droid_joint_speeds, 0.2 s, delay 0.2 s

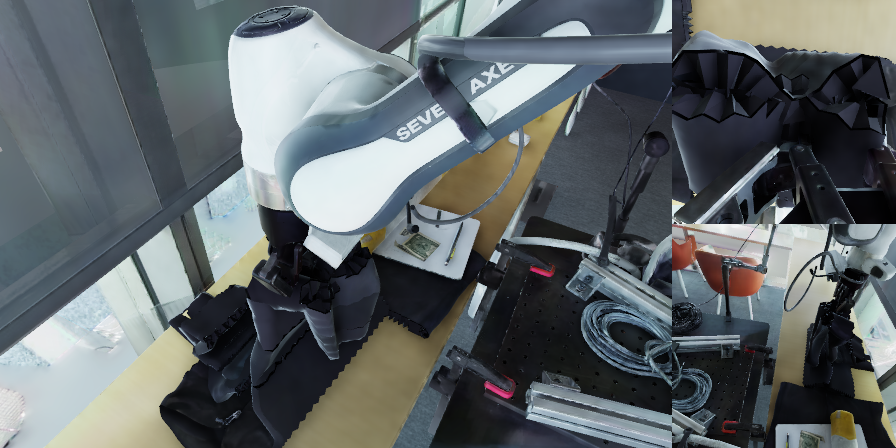R joints 48 23 -25 -113 13 132 13, 552 257 261, -2 1 -100, -5 100 1, 31. Camera 298 551 747, 40 -60 -69, -83 -55 0

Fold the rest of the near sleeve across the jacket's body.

[0.00, 0.00, 0.00, 0.00, 0.00, -0.01, 0.00, 1.00]
